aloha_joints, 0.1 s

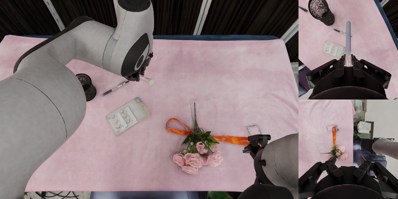R joints 0 -41 1 -154 0 112 45, 324 -244 304, -2 -2 -100, -100 -3 2, 85. L joints -12 26 -6 -99 5 124 -122, 633 64 184, 0 3 -100, 84 -54 -2, 19. Camera 283 -10 846, 36 4 -93, 7 -100 -2
[-0.203, 0.455, -0.108, -1.726, 0.093, 2.165, -2.134, 0.22, 0.003, -0.711, 0.019, -2.690, -0.005, 1.960, 0.779, 1.00]

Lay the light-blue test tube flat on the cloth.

[-0.322, 0.509, -0.063, -1.727, 0.278, 2.267, -2.257, 0.00, 0.003, -0.711, 0.019, -2.690, -0.005, 1.960, 0.779, 1.00]
